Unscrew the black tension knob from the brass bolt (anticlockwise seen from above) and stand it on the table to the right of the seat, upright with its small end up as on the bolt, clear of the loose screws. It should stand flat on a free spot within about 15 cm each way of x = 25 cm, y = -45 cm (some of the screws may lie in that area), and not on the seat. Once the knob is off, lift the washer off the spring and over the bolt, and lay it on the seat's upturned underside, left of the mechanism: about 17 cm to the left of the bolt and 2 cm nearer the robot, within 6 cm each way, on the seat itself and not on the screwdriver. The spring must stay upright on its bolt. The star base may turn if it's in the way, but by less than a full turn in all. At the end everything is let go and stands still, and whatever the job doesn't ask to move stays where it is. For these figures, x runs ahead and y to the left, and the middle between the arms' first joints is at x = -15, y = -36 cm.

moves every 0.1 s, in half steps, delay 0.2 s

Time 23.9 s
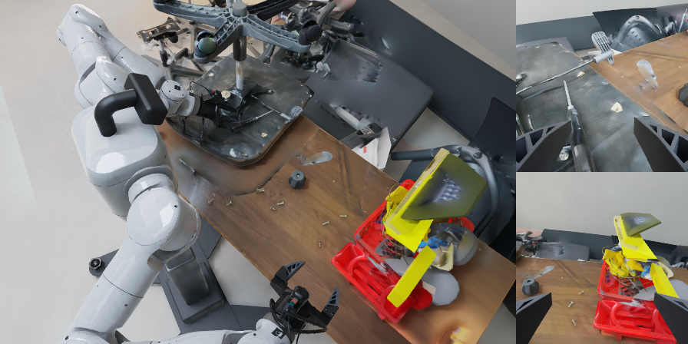C557 R531721320561529574577498437090e413697276 L475760480580556520525499403065e364673489

L429494602503506503500e499426482
L445506587503506509500
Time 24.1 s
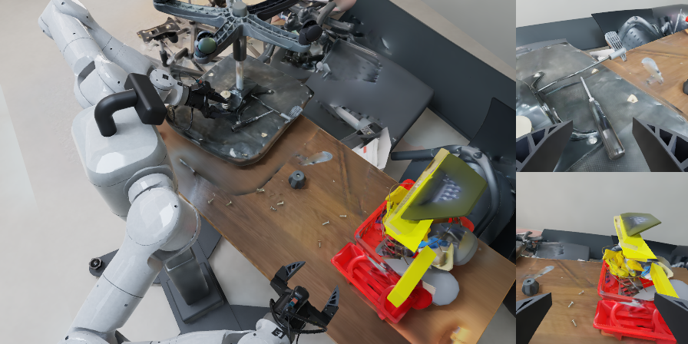C557 R531721320561529574577498437090e413697276 L464757492582555516521498402063e359660484

L467506564501504504500
L480500552
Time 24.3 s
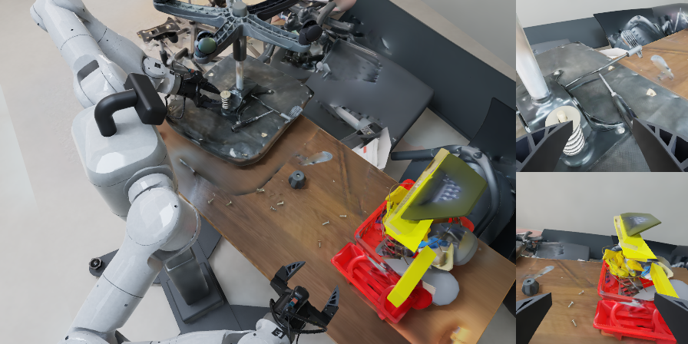C557 R531721320561529574577498437090e413697276 L459758501581557514518499402063e359655483

L489500524
L494500508
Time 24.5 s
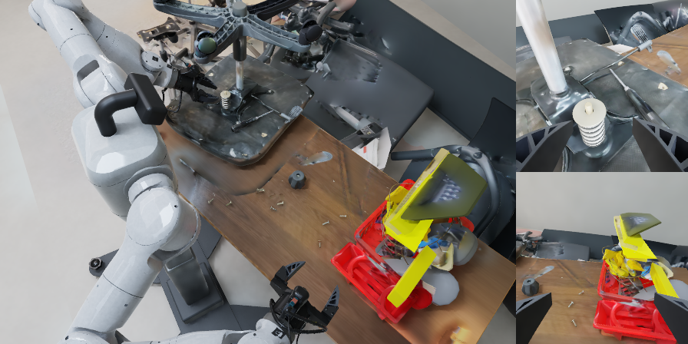C557 R531721320561529574577498437090e413697276 L457757506581557515517500402063e359654483

hold
hold
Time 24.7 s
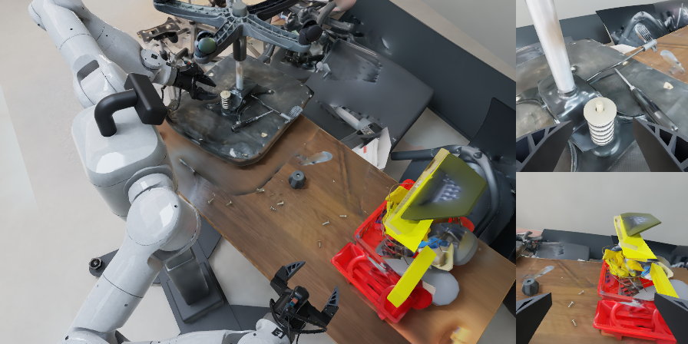C557 R531721320561529574577498437090e413697276 L456757507581557515518501402063e359654483

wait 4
L511508503
L521516505
L535524505500502500495
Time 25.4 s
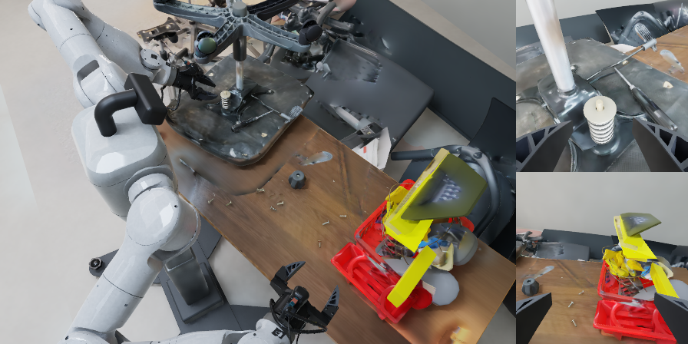C557 R531721320561529574577498437090e413697276 L456758507581557515518500402063e359655483

L542528504500502500495
L539524504500502500492
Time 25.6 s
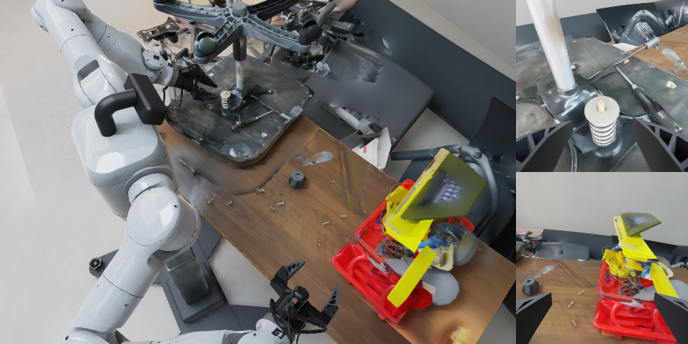C557 R531721320561529574577498437090e413697276 L458760508581557515518501402062e360657484

L532518502499500499494
L523512504499500499495
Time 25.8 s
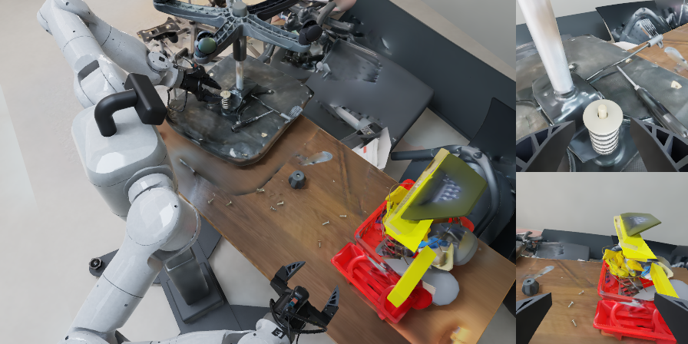C557 R531721320561529574577498437090e413697276 L461763509580558514517501401058e361661486

L517508501
L511504500500500500492
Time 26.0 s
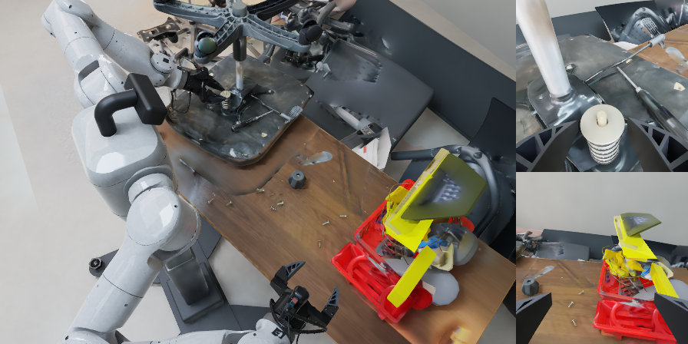C557 R531721320561529574577498437090e413697276 L464764509580558514517500401053e362664487

L507500499501500499495
L504498499501500499492
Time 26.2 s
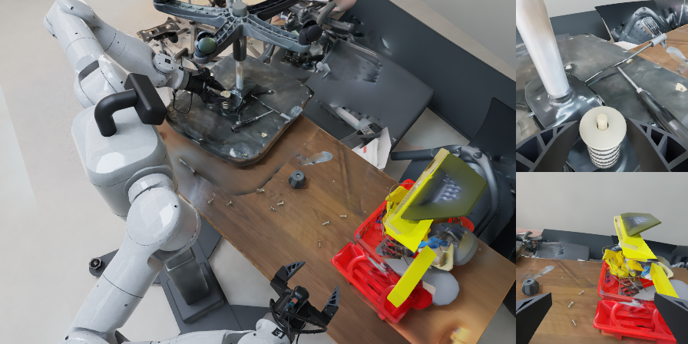C557 R531721320561529574577498437090e413697276 L465765509580558514517500402049e362666487

L503500497500502500492
L502502496500502500492
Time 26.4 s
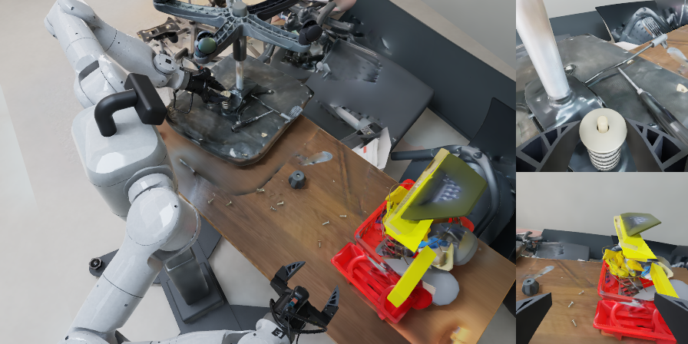C557 R531721320561529574577498437090e413697276 L466765510581557515518501402045e362666487

L501500499500500500492
L503500500500500500492
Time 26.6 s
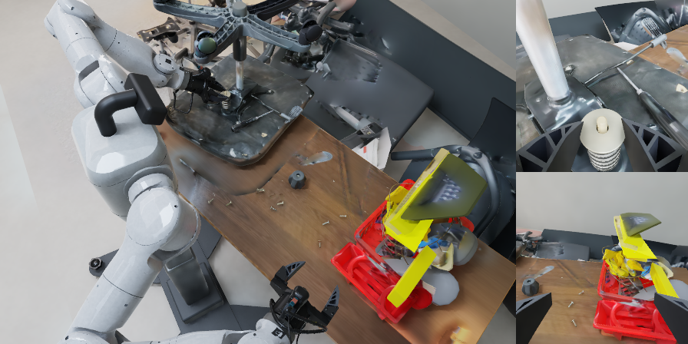C557 R531721320561529574577498437090e413697276 L465765509581557514517500401039e362666487

L501500499500500500492
L501500499500500500495
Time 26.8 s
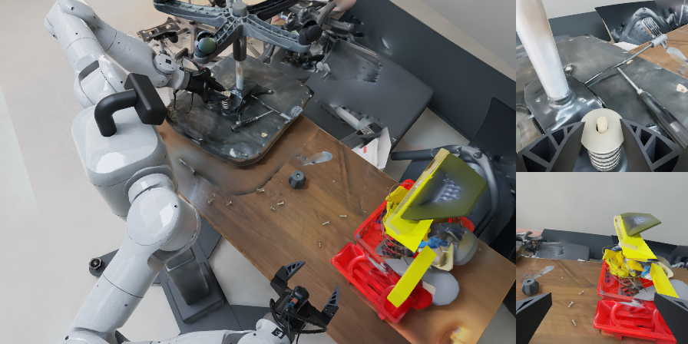C557 R531721320561529574577498437090e413697276 L466765510581557514517501401038e362666487

L500500500500500500506
hold
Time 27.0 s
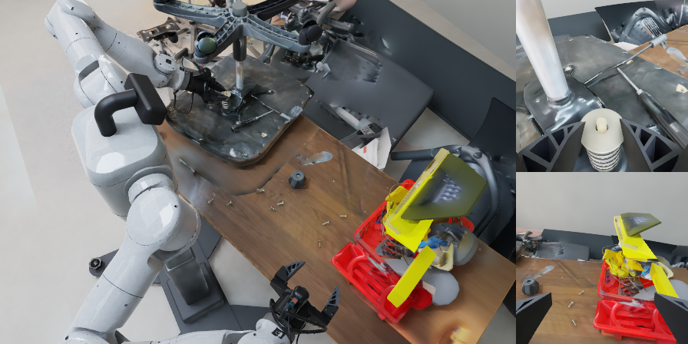C557 R531721320561529574577498437090e413697276 L466765509581557514517501401038e362666487

hold
hold
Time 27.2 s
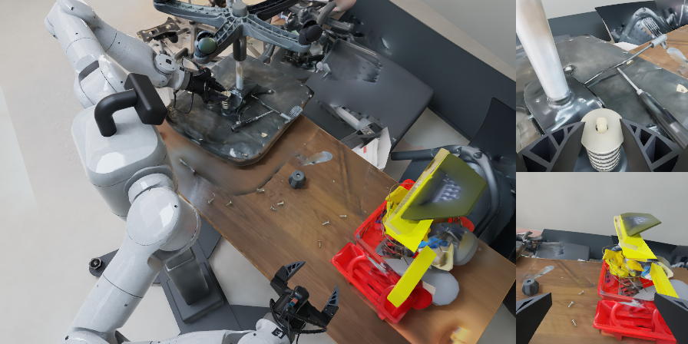C557 R531721320561529574577498437090e413697276 L466765509581557514517501401038e362666487

hold
L500494500
L500488500
L500476500
L501468501
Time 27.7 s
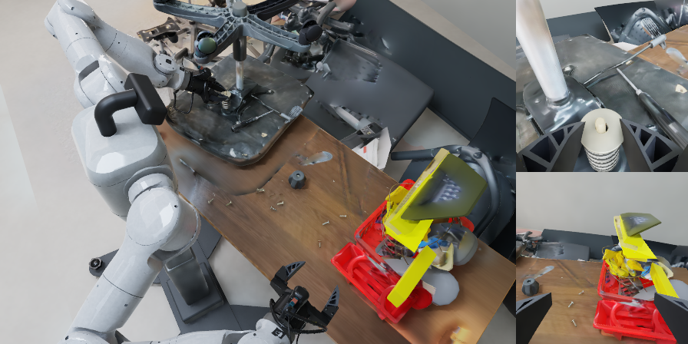C557 R531721320561529574577498437090e413697276 L466765509581557514517500401038e362666487

L501468501
L501472501
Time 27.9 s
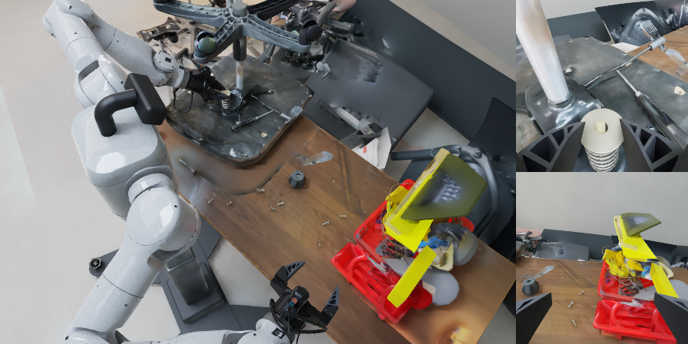C557 R531721320561529574577498437090e413697276 L466762509580558514517500402038e361664487

L498484504
L500492503
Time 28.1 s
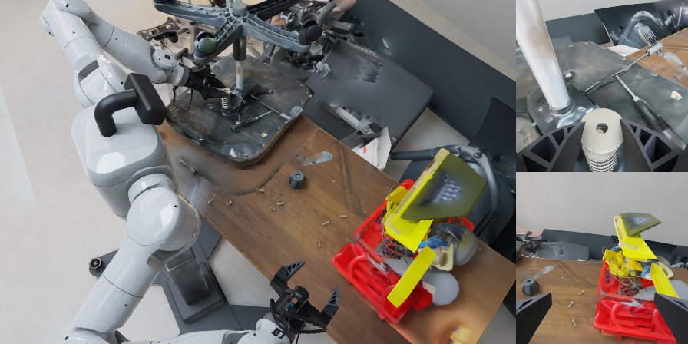C557 R531721320561529574577498437090e413697276 L466759509581558514517500401038e361662486

hold
hold
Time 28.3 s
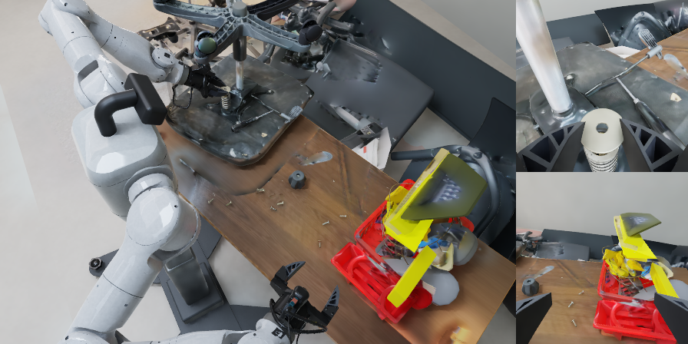C557 R531721320561529574577498437090e413697276 L466759509581557514517500401038e361661486

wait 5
L488500517
L476500533
L455508564
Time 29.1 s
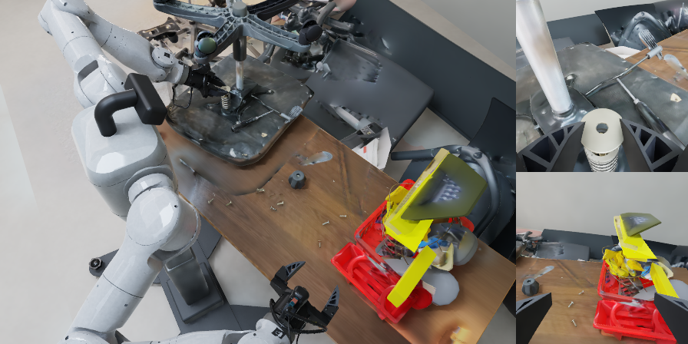C557 R531721320561529574577498437090e413697276 L466758509581557514517500401038e360661485

L444514580
L429536600
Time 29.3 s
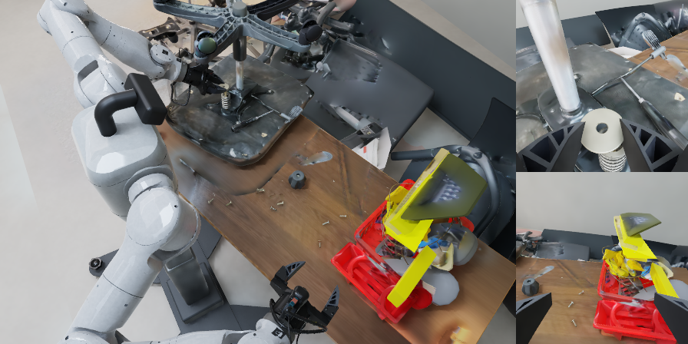C557 R531721320561529574577498437090e413697276 L462758515581557513516500401038e360660485

L423552605
L426576599
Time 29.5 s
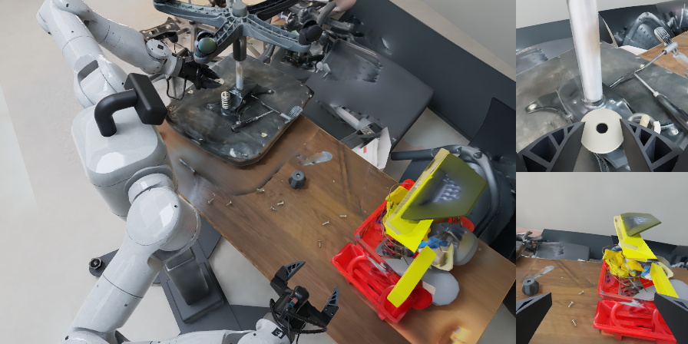C557 R531721320561529574577498437090e413697276 L456760525581556514516501401038e361662486

L432588591
L454596557
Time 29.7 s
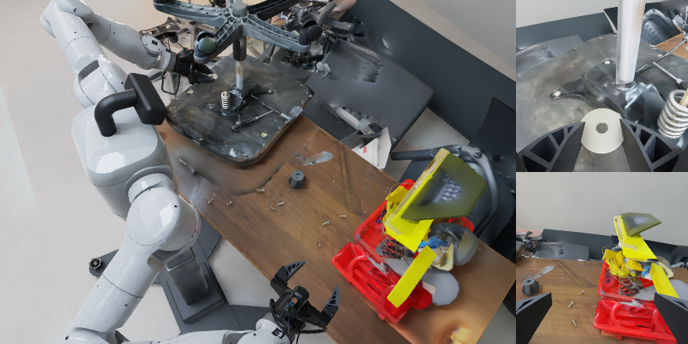C557 R531721320561529574577498437090e413697276 L449766536581557514517501401038e362667487

L474598530
L491580505
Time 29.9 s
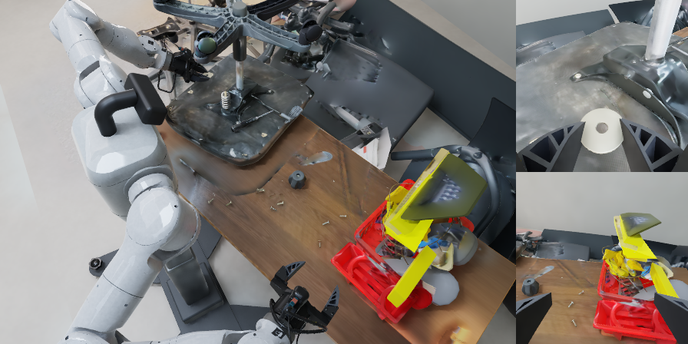C557 R531721320561529574577498437090e413697276 L443774543581557515517502402038e365675489

L496560498
L497538494
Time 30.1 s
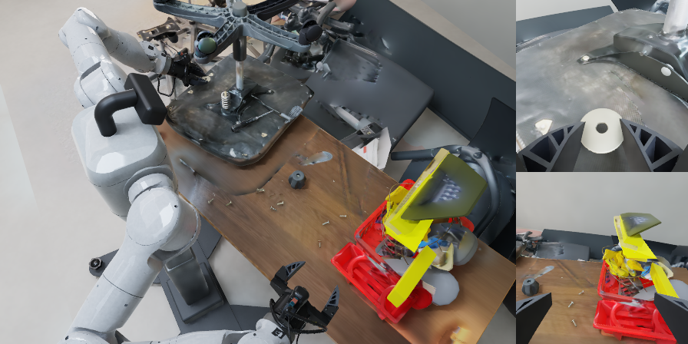C557 R531721320561529574577498437090e413697276 L442782545581557515517501402038e367681490

L497528494
L496516496
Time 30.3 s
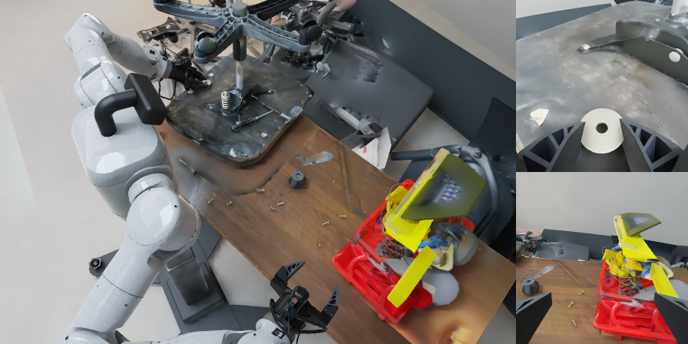C557 R531721320561529574577498437090e413697276 L443786545581557515517501402038e368685490

L496508496
L496506496
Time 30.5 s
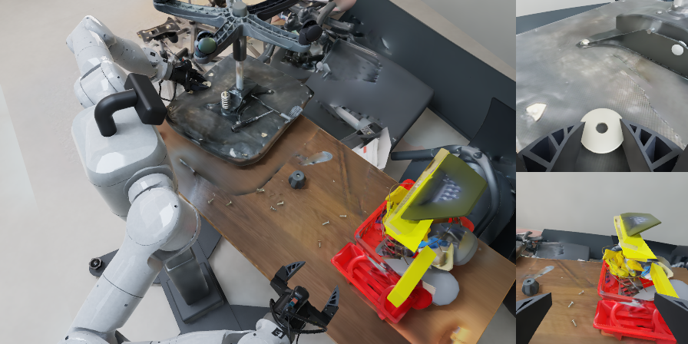C557 R531721320561529574577498437090e413697276 L443787545581557515518501402038e369686490

L496506496
L496506496
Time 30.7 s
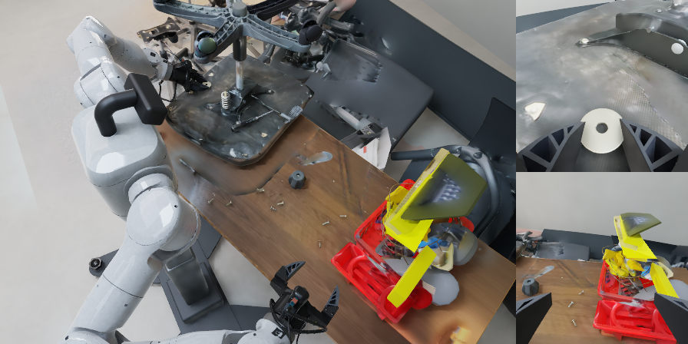C557 R531721320561529574577498437090e413697276 L443787544581557515517501402038e369686490

L496506496
L497506497
L497506497
L497504497499500501514
